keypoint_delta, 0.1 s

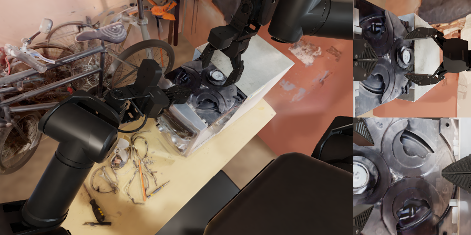R 137 519 398, -20 97 -15, -62 -1 78, 99. L 32 481 309, 67 54 51, 60 2 -80, 0. Camera 816, 0 91 42, 100 0 0

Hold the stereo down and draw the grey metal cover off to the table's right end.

R516503514491495487489497497 L494513499497507497497508497
